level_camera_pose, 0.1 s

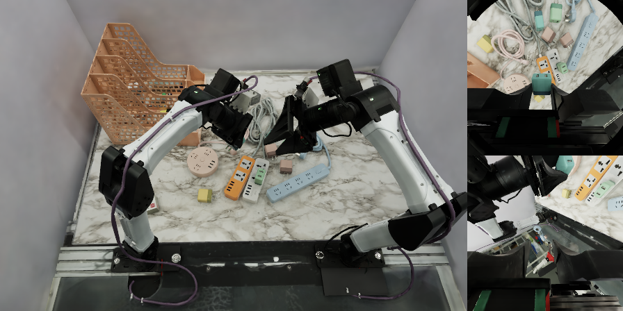R 102 615 386, -79 61 8, 60 80 -6, 49. L 3 762 492, 47 85 24, 70 -19 -69, 41. Camera 948, 0 87 50, 100 0 0
R525654346421561508560580494049 L501691373547585524570481431041

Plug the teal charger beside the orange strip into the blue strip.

R525654346421561508560580494050 L508672360567573512535483408000
